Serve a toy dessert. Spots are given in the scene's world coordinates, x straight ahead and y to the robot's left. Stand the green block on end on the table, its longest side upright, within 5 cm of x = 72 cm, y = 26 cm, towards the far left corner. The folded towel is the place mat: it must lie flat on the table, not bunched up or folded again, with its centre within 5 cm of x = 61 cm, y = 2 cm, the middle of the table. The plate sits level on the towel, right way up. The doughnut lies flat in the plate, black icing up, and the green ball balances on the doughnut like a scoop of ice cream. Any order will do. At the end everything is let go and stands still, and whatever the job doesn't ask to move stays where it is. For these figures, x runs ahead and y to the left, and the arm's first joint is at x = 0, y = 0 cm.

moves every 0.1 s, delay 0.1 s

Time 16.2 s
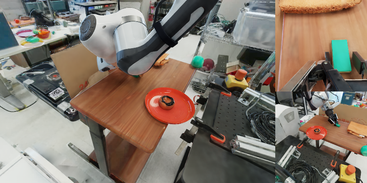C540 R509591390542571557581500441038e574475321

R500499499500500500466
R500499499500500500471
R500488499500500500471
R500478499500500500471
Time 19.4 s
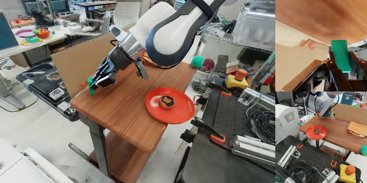C540 R466580346432571481527500404029e599474358

hold
hold
hold
R500503500
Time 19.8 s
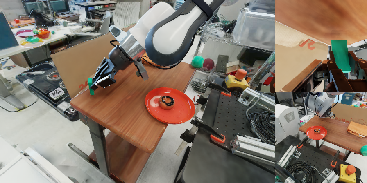C540 R466581346432571481527500404029e599475358

R500506500
R500507500
R500509501
R500511501
R499509502
R499509502
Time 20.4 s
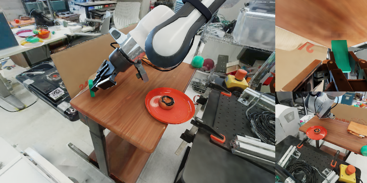C540 R466583346432571480527499404029e598476358

R499508503
R499508503
R499508503
R499509502
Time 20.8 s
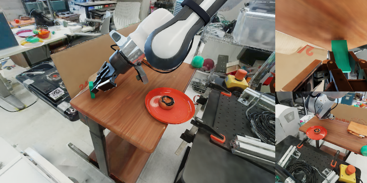C540 R466584346432570480527499404029e598478358

R499509502
R499510502
R499510503
R499509502
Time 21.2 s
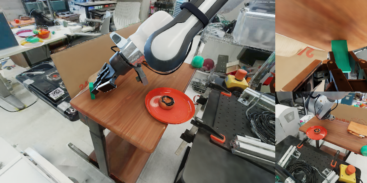C540 R466585346431570480526499404029e598479359

R500500500500500500490
R500500500
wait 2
R500500500500500500526
R500500500500500500526
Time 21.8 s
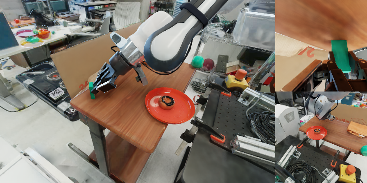C540 R466585346431570481526499404029e598479359

R500500500500500500526
R500500500500500500519
R500500500500500500510
hold
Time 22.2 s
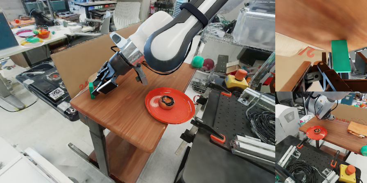C540 R466585346431570481526499404054e598479359

hold
hold
hold
R506494502500501500532
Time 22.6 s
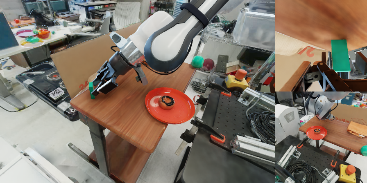C540 R466585346431570480527499404055e598479359

R511487503500500500532
R523474507500500499530
R534462508500500499521
R546457519500501495511
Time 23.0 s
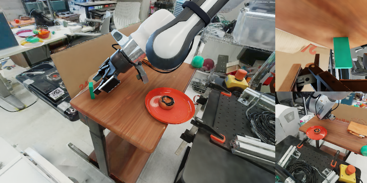C540 R467582348430569481526499403080e601477360

R555457528501501491500
R562467545501502483500
R567475558501504478500
R567480567502505475500
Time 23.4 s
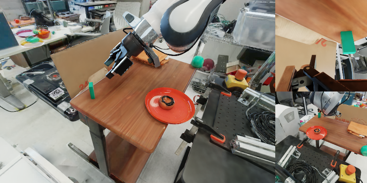C540 R478572360434573482523497403087e612466363

R565482570502507474500
R562484570502508473500
R558484573502509474500
R554483574503509475500
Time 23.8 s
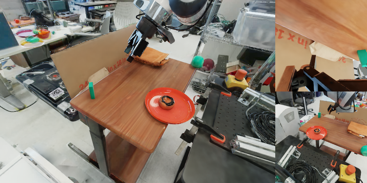C540 R496569383452587486516493401087e621455361

R551482575503509475500
R549482575503510476500
R546482574504510476500
R543482572504509477500
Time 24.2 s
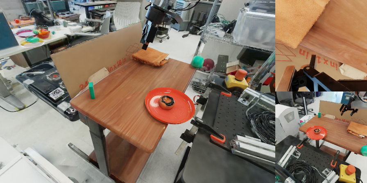C540 R513566407474596492505493400087e621450358

R542483571505509478500
R533485559504507482500
R523489548503506486500
R509496527502504491500
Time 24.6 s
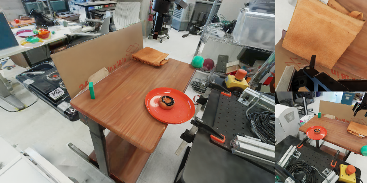C540 R528561429494600499495498400087e618451358

R500500512501502495500
R495501502500501497500
R495500498
R496498498
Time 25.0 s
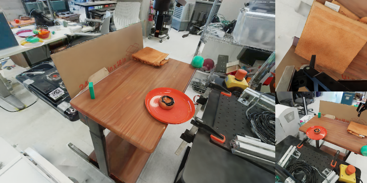C540 R530561434499600500492500400087e616454359

R497498498
R497498498
R498499498
R499500498
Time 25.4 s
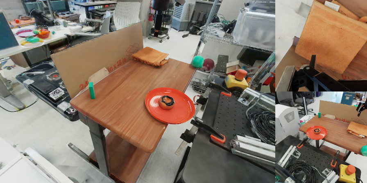C540 R529560434500600501492501400087e615455358

hold
hold
hold
hold
hold
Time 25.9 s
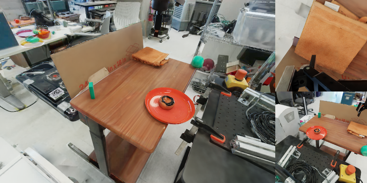C540 R529560434501600501492501400087e614455358

hold
hold
R500508500
R501519501
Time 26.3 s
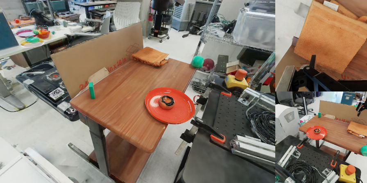C540 R529561434500600500492500400087e614455359

R501535502
R500548503
R498550504
R497552505
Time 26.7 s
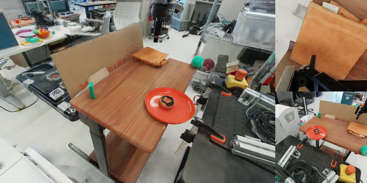C540 R530569433501600498491498400087e613459360

R496550507
R496535508503498501500
R496527509503498501500
R496522509503498501500
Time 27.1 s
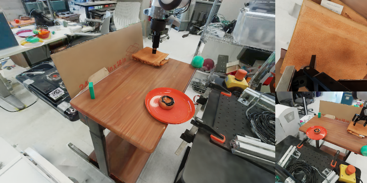C540 R530584433501600497490497401087e611466363

R496520509503498500500
R497521508503497500500
R496520508504497500500
R496521507504497501500
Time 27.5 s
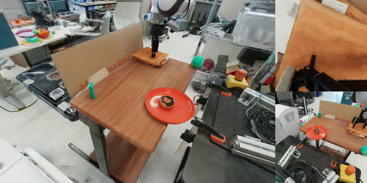C540 R530589433501600496490496401087e610470364

R495515497504497501500
R495511486503497501500
R494508470503498500500
R495508456502498500500
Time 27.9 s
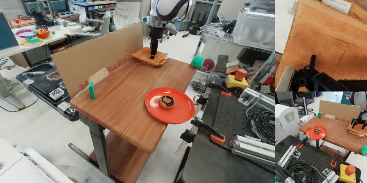C540 R529592433500600498491498400087e609471364

R499506459
R502505452501501498500
R505505448501504498500
R508505457501504498500
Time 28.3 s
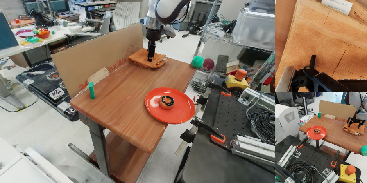C540 R524592424499600498490498401087e607467361

R509505453501509498500
R509504450501514498500
R510504458501511498500
R509503452501513498500
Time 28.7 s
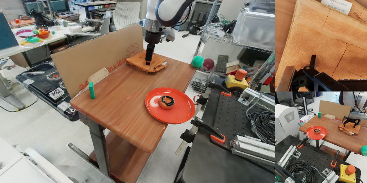C540 R523592414499600499480499402087e606462358

R508503448501516499500
R509503457501513499500
R509502452500514499500
R508502449500515499500
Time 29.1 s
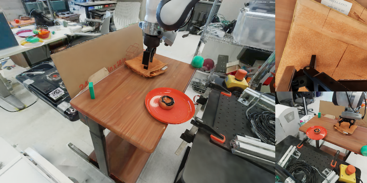C540 R522592403500600500467500406087e604458353

R509502457500512500500
R508501456500511500500
R508501459500510500500
R509502461500509500500
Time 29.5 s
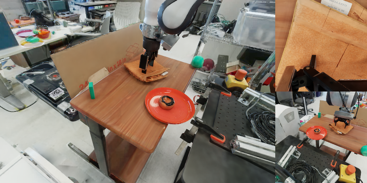C540 R520592393500600500455500411087e602454349

R509502466500507500500
R509502469500505500500
R509502473499504500500
R509501475499504500500
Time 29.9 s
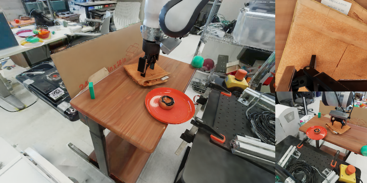C540 R520592386500600500448500414087e601452346

R508501477500503500500
R508501478500503500500
R508501478
R508500478500503500500
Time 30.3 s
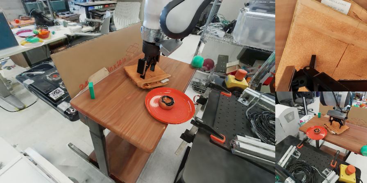C540 R520592383500600500445500416087e601451344

R508501481
R508501484
R508501487
R508500488
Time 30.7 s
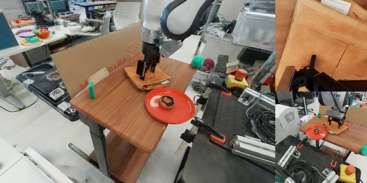C540 R519592380500600500444500417087e600450343

R508500489
R500500500
R500500500
R499500502
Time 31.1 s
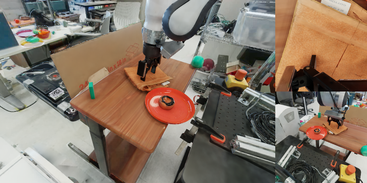C540 R520592379500600500443500418087e600449343

R499500502
R499500502
R499500502
R499500502
R499500502
R499500502
R499500502
R499500502
R499500502
R499500502
R499500502
R499500502
R499500502
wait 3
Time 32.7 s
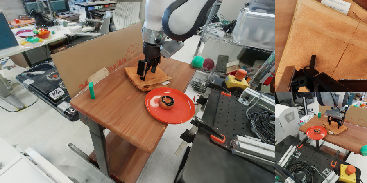C540 R520592379500600500443500418087e600449343

hold
hold
R499502500
R499502500
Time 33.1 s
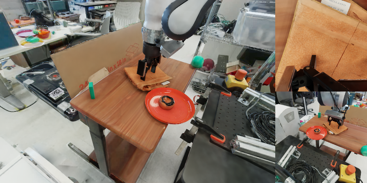C540 R520592380500600500443500418087e600449343

R499502500
hold
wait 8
R500488499
R500477499
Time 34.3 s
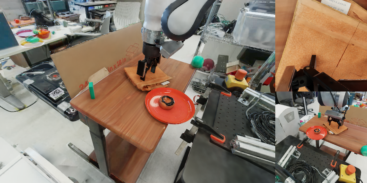C540 R520592380500600500444500417087e600449343

R508462495498500502500
R517449489495500503500
R541451476489500507500
R564459465484500511500
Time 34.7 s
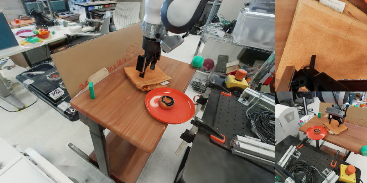C540 R519586379497600496443495418087e604446342

R585473456480500513500
R595482453480500515500
R588488457484500514500
R576491463488500511500
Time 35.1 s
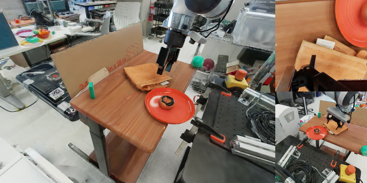C540 R537579368483595472445468423087e621436345

R551492474495499507500
R530492484500499503500
R515492491503499501500
R508492494504500500500
